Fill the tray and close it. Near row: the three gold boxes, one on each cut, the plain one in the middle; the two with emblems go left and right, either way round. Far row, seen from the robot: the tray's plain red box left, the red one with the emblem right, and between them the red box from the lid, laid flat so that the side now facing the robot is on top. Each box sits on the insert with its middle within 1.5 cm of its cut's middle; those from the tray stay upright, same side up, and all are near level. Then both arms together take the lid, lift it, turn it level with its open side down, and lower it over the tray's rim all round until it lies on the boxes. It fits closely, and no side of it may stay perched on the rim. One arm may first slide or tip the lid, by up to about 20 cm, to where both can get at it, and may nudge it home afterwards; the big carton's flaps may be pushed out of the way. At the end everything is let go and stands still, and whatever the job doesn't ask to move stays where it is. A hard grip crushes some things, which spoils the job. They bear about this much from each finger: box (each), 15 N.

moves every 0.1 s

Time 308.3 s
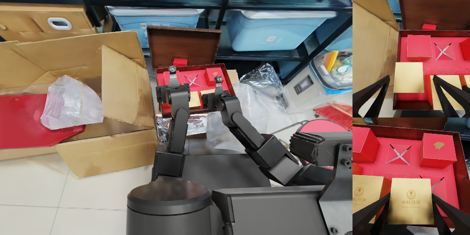C567 R543665347479576562597507524080e608649269 L495649346483576563598506518093e485653250

hold
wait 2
L497508501
L496516502
L495518499
L493522497497499501500
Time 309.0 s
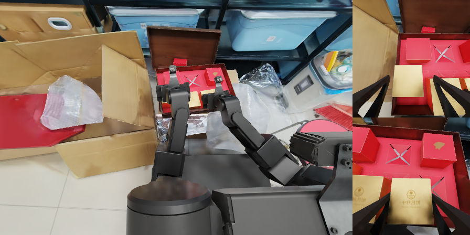C567 R543665347479576562597507524080e608649269 L495650348483573566598506518093e485653250

L492523496497500501500
L492526494495500501500
L492524494496499501500
L493520494497499500500
L494520493496499500500
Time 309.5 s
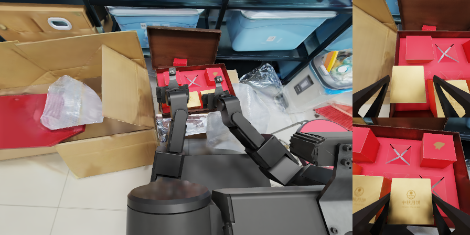C567 R543665347479576562597507524080e608649269 L495654348484573566598506517093e484653249

L493520494496499501500
L493520495496499501500
L493519494496499500500
L493516493497499500500
L493514493497499500500
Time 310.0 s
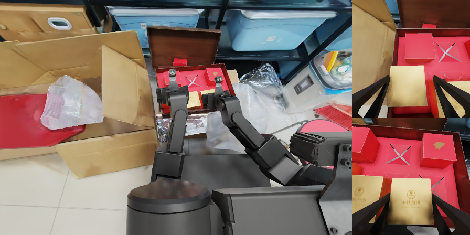C567 R543665347479576562597507524080e608649269 L495656349484573566598506517093e484653248

L492513493496499501500
L492512494497498501500
L492512494497498501500
L495510495
L496509495
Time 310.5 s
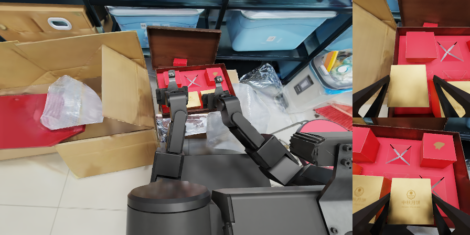C567 R543665347479576562597507524080e608649269 L494657348484574566598506517093e484653248

L495509495
L496509495
L496508495
L496508496
L496508496
L496508496
L496508496
L498497495
L500486495
L503474499
L506462504504501500500
L506466508506501499500
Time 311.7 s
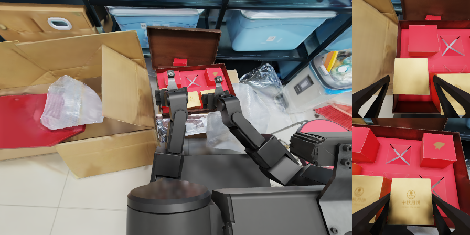C567 R543665347479576562597507524080e608649269 L494654345483579559598507519093e484653248

L505474509507501500500
L504485506504501500500
L504487505503501500500
L505487506504501500500
L505487506504501500500
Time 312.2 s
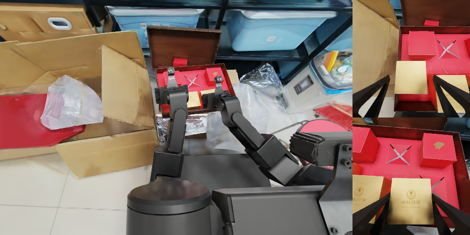C567 R543665347479576562597507524080e608649269 L494652345483577561598507519093e484653250

L504489505503500500500
L504493503
L504497502
L503499501
L502499501
L502499500
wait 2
L500508500
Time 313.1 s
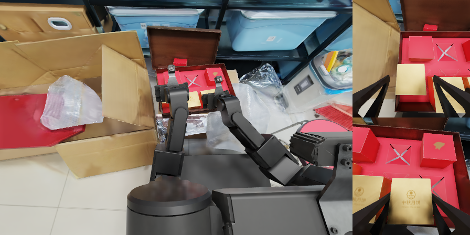C567 R543665347479576562597507524080e608649269 L494649347482575564598507519093e484653251

L499516500
L499519497
L498524494496500499500
L498525493496500499500
L496525493496499500500
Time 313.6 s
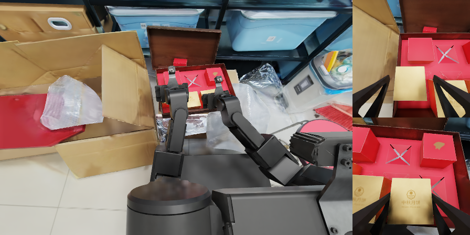C567 R543665347479576562597507524080e608649269 L494652348482573566598507518093e484653250

L496523493496499500500
L497520493496499499500
L497520493496499499500
L497520494496500499500
L497522494496500499500
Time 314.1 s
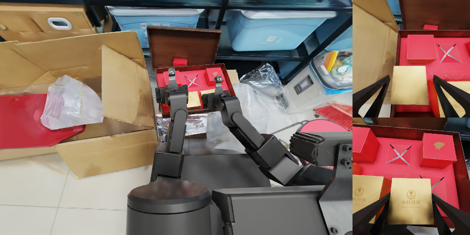C567 R543665347479576562597507524080e608649269 L494655349483573566598507518093e484653248

L496519494496499500500
L496517493496499500500
L496514493497499500500
L497513493497499499500
L497513493496499499500
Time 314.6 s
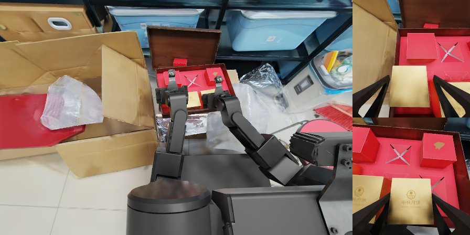C567 R543665347479576562597507524080e608649269 L494657348482573566598507518093e484653248

L496513493496499500500
L497510495
L497506497
L498502499
hold
